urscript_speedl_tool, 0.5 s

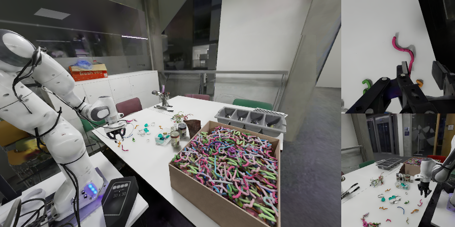R -420 528 730, 3 100 1, -87 3 -49, 38. Camera 641, -3 41 91, 100 7 0

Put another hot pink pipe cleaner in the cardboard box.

speedl(in_tool([-0.002, 0.002, 0.026, 0.00, 0.01, -0.01]), a=5)
rq_move(146)
